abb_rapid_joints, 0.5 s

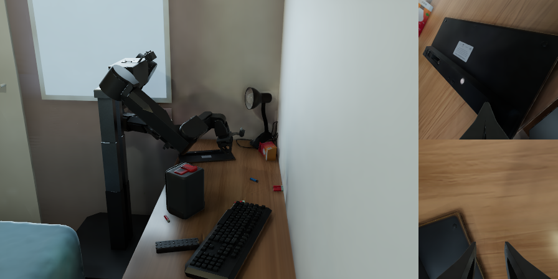R joints -51 7 76 -84 -52 -74 74, 469 3 61, 28 4 -96, -6 -100 -6, 30. L joints -31 -9 -27 124 -41 -12 -41, 225 78 32, 79 -13 -60, -53 -64 -56, 0. Camera 562 -1829 799, -10 93 -34, 99 10 0
T_ROB_R: MoveAbsJ [-51.3,7.1,75.9,-84.0,-52.2,-74.2,73.6], vmax, fine, tool0;
T_ROB_R: g_MoveTo 29.9;
T_ROB_L: MoveAbsJ [-31.2,-8.5,-26.9,123.5,-41.4,-11.7,-40.8], vmax, fine, tool0;
T_ROB_L: g_MoveTo 0.0;

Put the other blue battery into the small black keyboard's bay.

T_ROB_R: MoveAbsJ [-55.7,10.5,66.0,-63.2,-63.7,-69.9,71.0], vmax, fine, tool0;
T_ROB_R: g_MoveTo 31.0;
T_ROB_L: MoveAbsJ [-31.0,-8.2,-26.8,123.1,-41.1,-12.2,-41.7], vmax, fine, tool0;
